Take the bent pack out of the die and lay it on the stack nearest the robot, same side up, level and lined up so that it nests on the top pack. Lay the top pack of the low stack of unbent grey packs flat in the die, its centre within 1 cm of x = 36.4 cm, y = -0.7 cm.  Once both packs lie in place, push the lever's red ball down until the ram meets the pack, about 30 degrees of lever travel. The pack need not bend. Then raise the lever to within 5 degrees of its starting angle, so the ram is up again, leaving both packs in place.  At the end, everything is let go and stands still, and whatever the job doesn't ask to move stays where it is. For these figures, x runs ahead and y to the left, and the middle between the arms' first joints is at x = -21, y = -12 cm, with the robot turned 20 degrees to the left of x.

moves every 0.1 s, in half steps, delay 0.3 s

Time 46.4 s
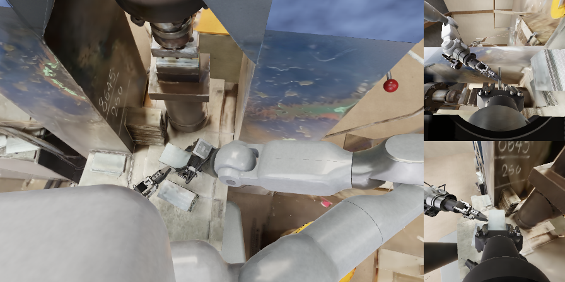C572 R480746316452585521541500591065e594643282 L472749314571503570497600499031e362697206

L509502508
L508504506
L507504502
L502504499
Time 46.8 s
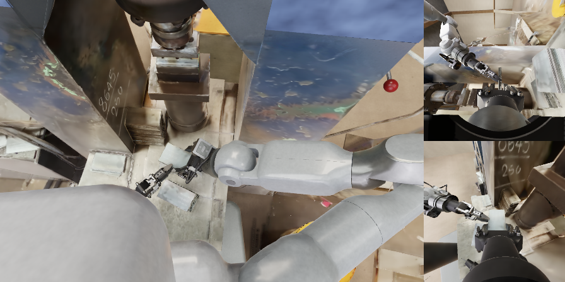C572 R480746316452585521541500591065e594643282 L474749315571503570497600499031e363699207

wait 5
L505502503
L508500506
L509498508
L508498506
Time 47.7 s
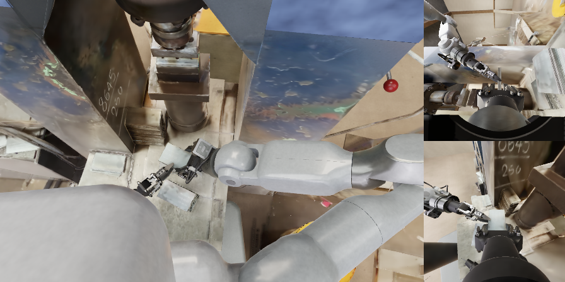C572 R480746316452585521541500591065e594643282 L475750316571503570496600499031e364700207

L504500505500500500470
L501500502500500500470
L501500502500500500481
L501496502500500500489
